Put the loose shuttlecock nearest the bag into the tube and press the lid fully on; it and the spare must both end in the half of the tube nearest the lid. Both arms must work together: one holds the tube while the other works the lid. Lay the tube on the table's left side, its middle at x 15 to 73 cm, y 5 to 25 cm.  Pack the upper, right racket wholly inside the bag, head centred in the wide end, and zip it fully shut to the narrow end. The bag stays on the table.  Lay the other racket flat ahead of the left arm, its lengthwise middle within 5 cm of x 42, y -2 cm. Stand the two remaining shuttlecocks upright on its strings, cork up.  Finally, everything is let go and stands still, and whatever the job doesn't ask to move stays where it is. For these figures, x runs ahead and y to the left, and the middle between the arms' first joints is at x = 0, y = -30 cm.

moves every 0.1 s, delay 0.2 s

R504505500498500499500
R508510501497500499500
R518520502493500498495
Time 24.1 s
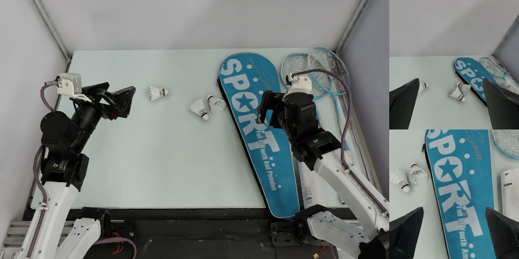C559 R553684379493542590599514500086 L446647372539485591585468458086

R526530504490501496495
R522527503491499496500
R522527503491498495500
R524525504491497496500
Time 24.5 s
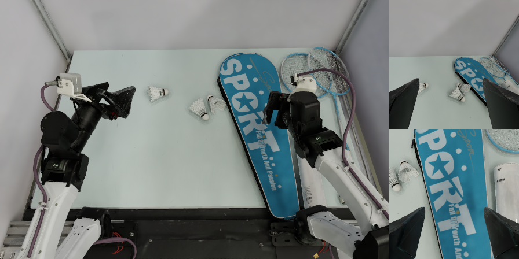C559 R560689380497548588599513496082 L446647372539485591585468458086

R527523505491497496500
R531526506490497495494
R530526505490496495494
R529524506490496495500
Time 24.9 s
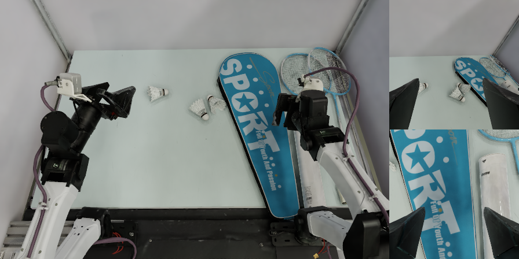C559 R569697382501557582599510492081 L446647372539485591585468458086

R528521506491496496500
R523515507493495496500
R520508508496495497500
R516502509499495497500
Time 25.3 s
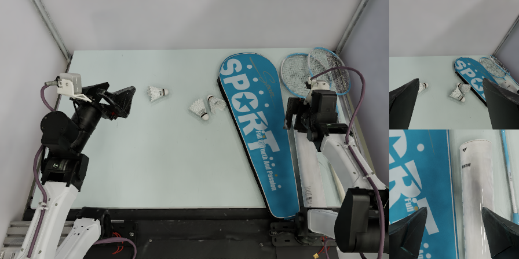C559 R579708382503567574599505491076 L446647372539485591585468458086

R513498510500496497500
R509494510501496498500
R508493511502497498500
R508493510502497498500
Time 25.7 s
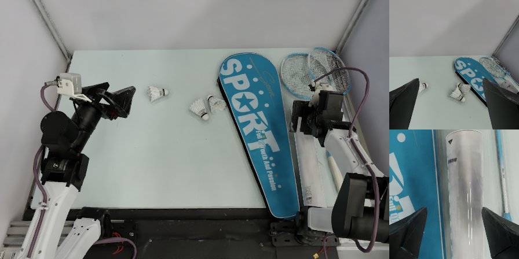C559 R584713382503572570600503492076 L446647372539485591585468458086

R508494509502498498500
R509494509502498498500
R509493510502498498500
R509492510502498498500
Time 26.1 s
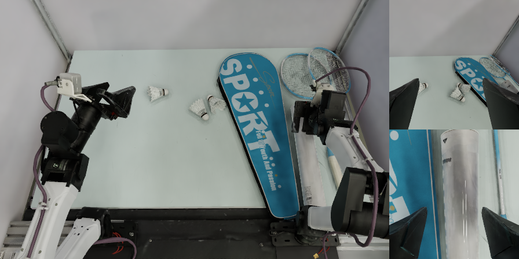C559 R587714382503573568600502493076 L446647372539485591585468458086

R506491510503498499500
R503490510503498499500
R502490509503498499500
R501490509503498499500
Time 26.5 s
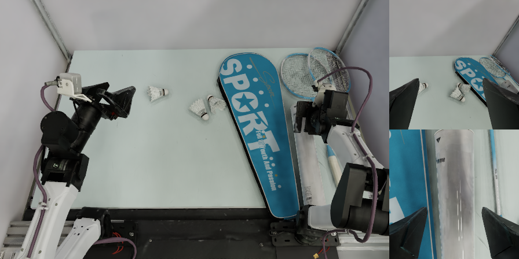C559 R589715382504574567600502493076 L446647372539485591585468458086

R501490509503498499500
R501490509503498499500
R501491508503498499500
R501495505
R501498502
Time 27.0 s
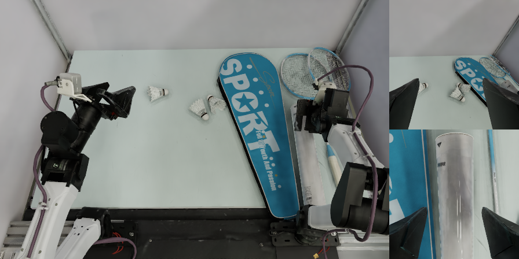C559 R589714384503573569600501494076 L446647372539485591585468458086

hold
hold
hold
hold
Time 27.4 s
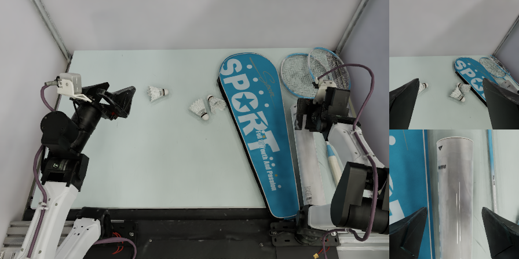C559 R589713384503572569600501495076 L446647372539485591585468458086

R500503496498501500500
R500507492496501501500
R499514483489501501500
R499520474483501501500
R499524469477500502500
R500523467473500502500
R501521472473501501500
R501520476474501501500
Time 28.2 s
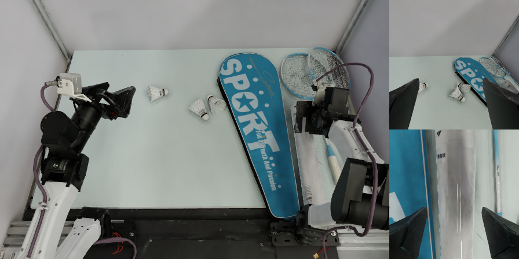C559 R589716381501580560600502495076 L446647372539485591585468458086

R501521485479501500500
R502522493483501499500
R503523497488501499500
R503524498492501498500
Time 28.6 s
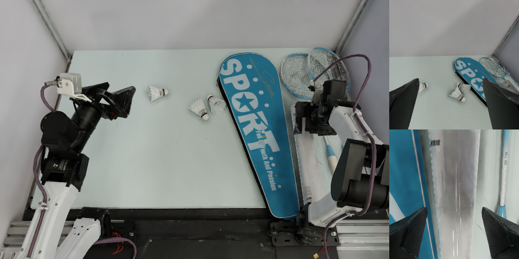C559 R589721380499590544600504495076 L446647372539485591585468458086

R501522495494500498500
R501520496497500498500
R500518493498500498500
R499518489497500498500
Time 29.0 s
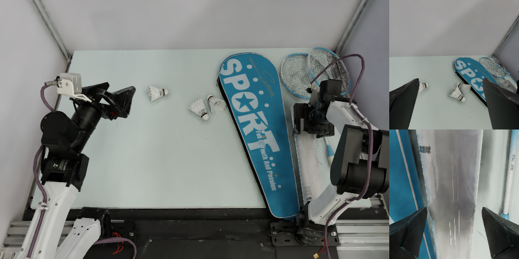C559 R590727381499592538600504494076 L446647372539485591585468458086

R498516485496500498500
R498513484496500498500
R499511485496500498500
R499509486497500498500
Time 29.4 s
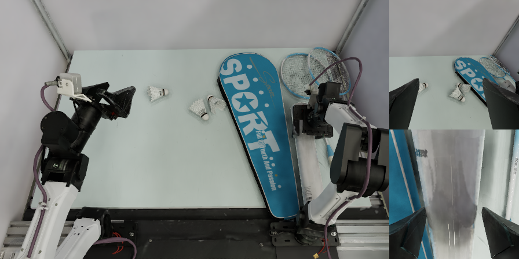C559 R590730381499592539600503494076 L446647372539485591585468458086

R499506489497500498472
R499506489497500498472
R500505489497500498480
R499505489497500498485
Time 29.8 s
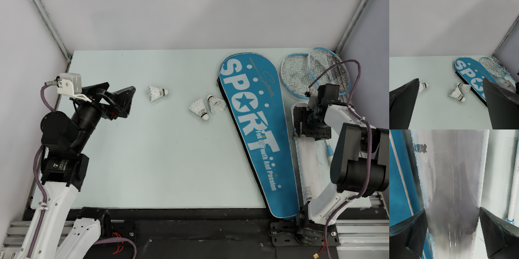C559 R590731380499592539600503494066 L446647372539485591585468458086

R499505489497500498485
R499505490497500498485
R499505490496500499490
R499505491496500500490
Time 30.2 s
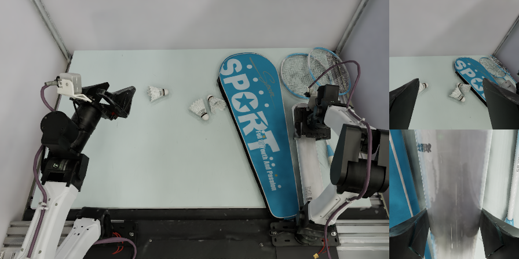C559 R590731380500592539600502494064 L446647372539485591585468458086

R499505491496500501490
R499504492496500501490
R498501490496500501490
R498498488496500501490
R498490486497500501490
R497481485
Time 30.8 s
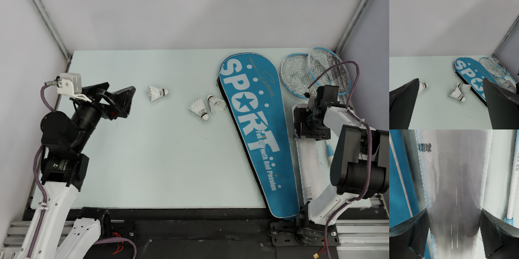C559 R590731380501592539600501494064 L446647372539485591585468458086

R497472488
R498465493
R499459500
R500456502
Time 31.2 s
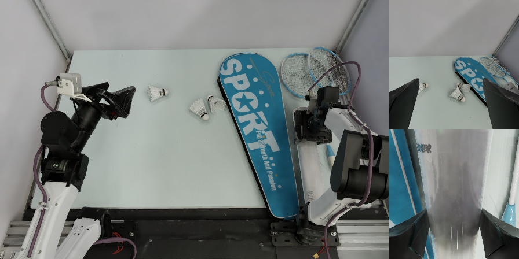C559 R589728375501593536600501494064 L446647372539485591585468458086

R501460509
R503462518
R503471517503501500490
R502479515503501500490
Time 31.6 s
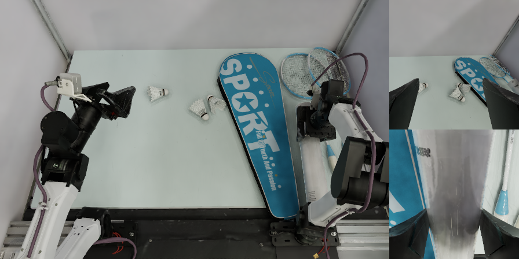C559 R589720374501594534600501495064 L446647372539485591585468458086

R501488511
R501490509
R500489510503501501490
R500488510503501501490
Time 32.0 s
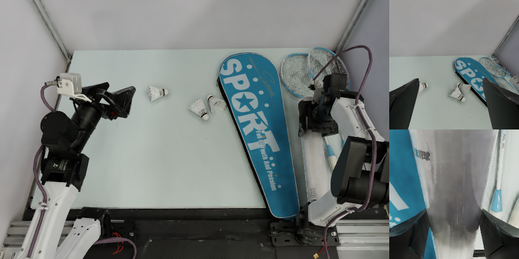C559 R590717375501594534600501494064 L446647372539485591585468458086

R500490509503501501490
R500493508503500501490
R500497506
R500499505
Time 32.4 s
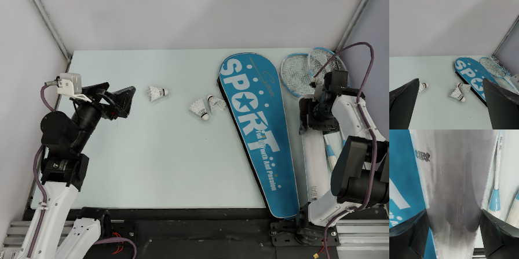C559 R590715376501594534600501494064 L446647372539485591585468458086

R500499505
R500498505
R500498505
R500499505
R500499504
R500499504
R500499503
R500500502
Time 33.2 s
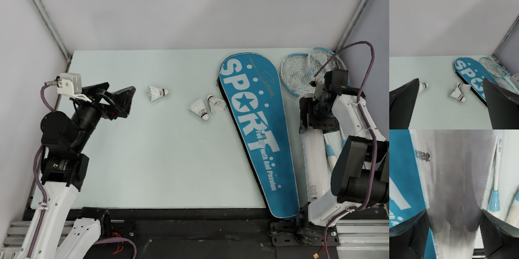C559 R590714377501594535600501495064 L446647372539485591585468458086

hold
hold
hold
hold
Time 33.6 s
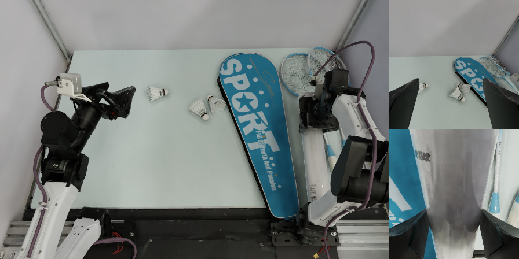C559 R590714378501593536600501495064 L446647372539485591585468458086

hold
R500500504 L503507499498501500500
R500499509 L507514499495502501500
R497497517 L513527496490504501500
R494495522500501501490 L519537494486506502500
R492495519 L519537494485505502500
R479494515498502504490 L522538493483506503500
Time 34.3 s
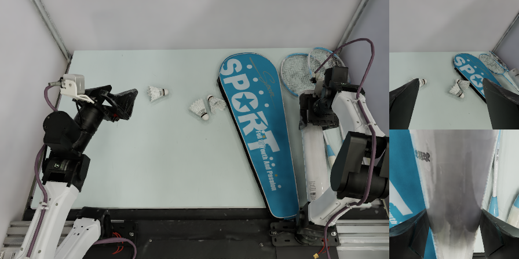C559 R590714382501593537600502494064 L448651372541490590584466458086

R468493511497504506490 L525537491481506503500
R467494507497504507490 L522531492483505503500
R461495503496505508490 L521527492483504503500
R459496498495506509490 L519519493485503502500
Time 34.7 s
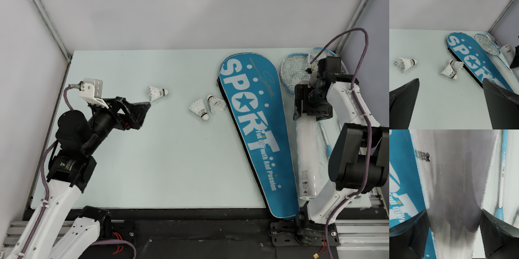C559 R585711389499592539600505493064 L456662369549506587582462457086

R454496498495507510490 L522514492485504501500
R464497496496505508490 L516501494491503500500
R464499494496505508490 L517500495491503500500
R463499493496506507490 L519500494490503500500
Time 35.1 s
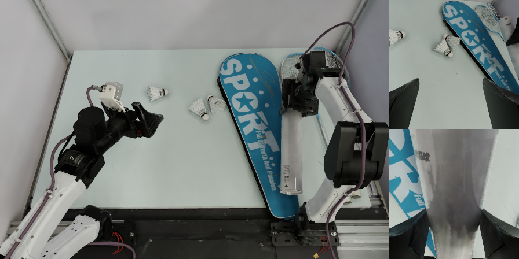C559 R573710392493592538599512489064 L463674367553525581581457460086

R455499493496506508490 L525504493488505500500
R464499494496504506490 L519500495491503499500
R464499494496505506490 L517503495490503499500
R464499494497506506490 L519501494491503499500
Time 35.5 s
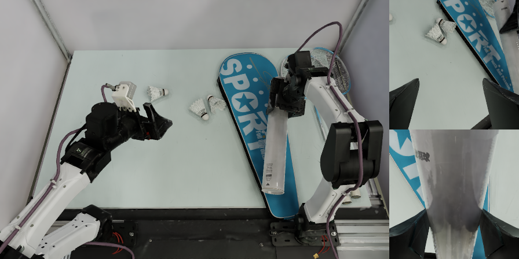C559 R561709391488592537597518485064 L469679365557536574580454462086

R457499492497506507490 L526502494489505499500
R464500493497504505490 L521500495491504499500
R464500494498505505490 L520501496491503499500
R464499497498506506490 L522501495490504499500
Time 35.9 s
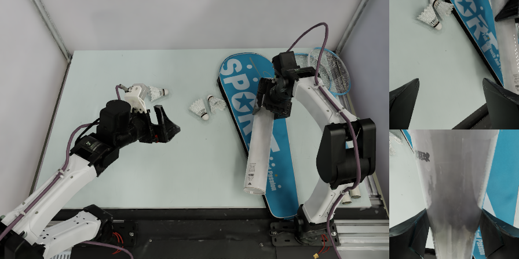C559 R550709390484592536595524482064 L474684364559547566579451465086

R456498497499506507490 L528503493488506499500
R463498499500504505490 L523500495491505498500
R463498499500505506490 L523501494490505498500
R463497500500506506490 L525501492489506497500
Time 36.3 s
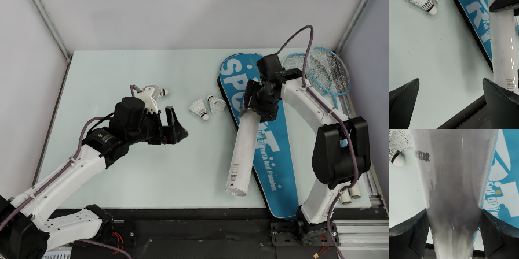C559 R539709388481592534593528478064 L480690362559556558580449468086

R457497500500506507490 L531504492487507498500
R463497500501505505490 L526501493490506497500
R467497500501505505490 L523499495492505497500
R473497501501505505490 L520494498494505496500
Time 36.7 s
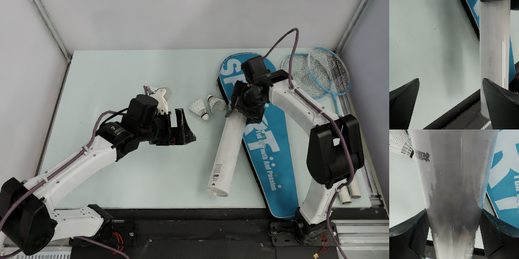C559 R527709387476591534591533475064 L486695361560564548580446472086

R473496502501505504490 L521493500495505496500
R474497501501504504490 L520493501495505496500
R478497501501504503490 L518492499496504496500
R483498501501503503490 L517490499497504496500
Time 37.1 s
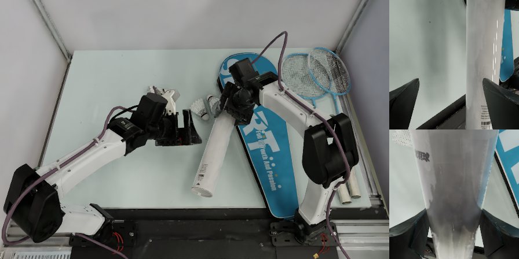C559 R518709386473590534588537472064 L490699361561568541579445474086

R489498502502503501490 L514488499499503496500
R491498502502502501490 L512488500500503496500
R491499500 L511489501500503496500
R491500499502502501490 L511490503500503496500
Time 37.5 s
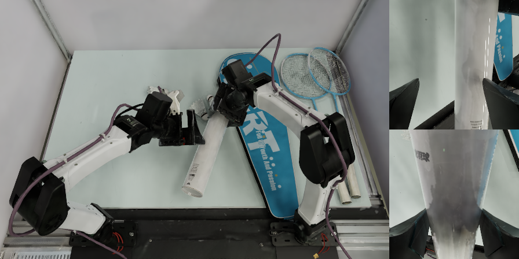C559 R514709386471589535587540469064 L492700361561569538579444475086

R491501497 L512491504500503496500
R490501497 L512490505501502496500
R491501496 L511490504501502496500
R493501496 L510489504501502496500
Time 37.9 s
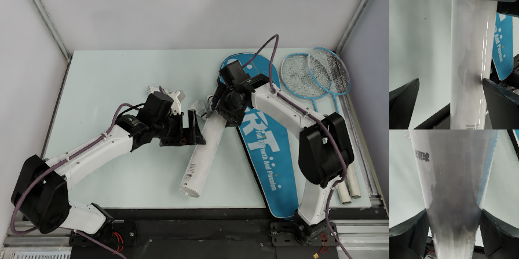C559 R512709386472589536586539469064 L492701361562570537579444475086

R495502496 L509489503501502496500
R496502497 L509489503501502497500
R496502496 L509489503502502497500
R496502496 L508489503502502497500
